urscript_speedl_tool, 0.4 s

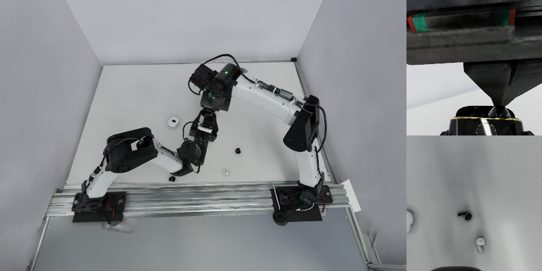R 30 673 516, -6 91 40, 97 15 -20, 0. L 5 693 479, 23 -16 96, 95 23 -19, 54. Camera 876, -1 87 49, 100 2 0

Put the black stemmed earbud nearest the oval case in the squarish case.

speedl(in_tool([0.001, 0.001, 0.001, 0.00, 0.00, 0.00]), a=5) # right
rq_move(255) # right
speedl(in_tool([0.000, 0.000, 0.000, 0.00, 0.00, 0.00]), a=5) # left
rq_move(139) # left
